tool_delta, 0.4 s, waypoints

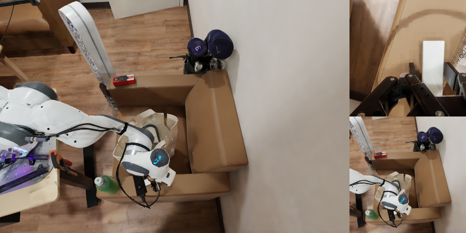R -116 1039 160, -18 98 -10, -35 2 93, 44. Camera 1054, 0 89 45, 100 0 0

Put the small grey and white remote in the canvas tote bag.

R501500499500500499496
